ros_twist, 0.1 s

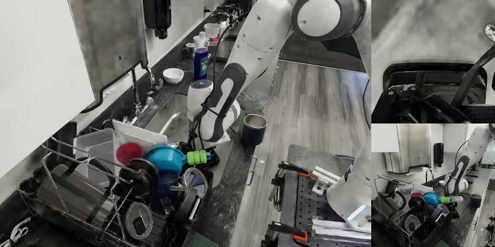R 525 -57 -41, 0 3 -100, 72 69 2, 88. Camera 308 590 705, 29 -71 -63, -92 -38 0

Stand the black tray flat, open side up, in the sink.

twist: {linear: {x: 0.012, y: 0.002, z: -0.140}, angular: {x: 0.00, y: 0.00, z: 0.00}}
gripper: {position: 0.088}
